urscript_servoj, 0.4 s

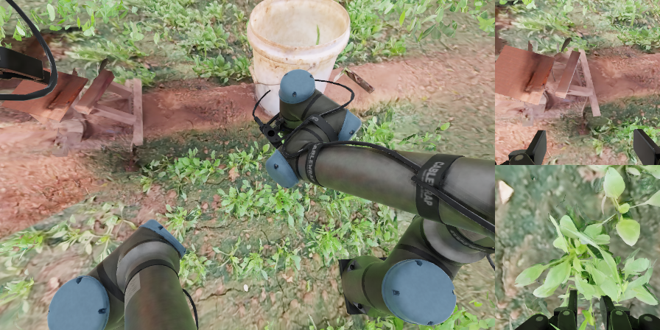R joints -47 -101 -126 -46 81 -80, 437 -156 39, 7 -12 -99, 84 55 -1, 26. L joints -46 -54 -109 -87 72 41, 372 381 424, 47 -2 -88, -2 -100 1, 88. Camera 63 18 752, 39 -4 -92, -5 -100 2
servoj([-0.8167, -1.7624, -2.1968, -0.8011, 1.4133, -1.3904]) # right
rq_move(179) # right
servoj([-0.8113, -0.9390, -1.9074, -1.5189, 1.2582, 0.7092]) # left
rq_move(0) # left

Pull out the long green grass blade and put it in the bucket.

servoj([-0.8073, -1.6214, -2.0910, -1.0553, 1.4161, -1.3424]) # right
rq_move(255) # right
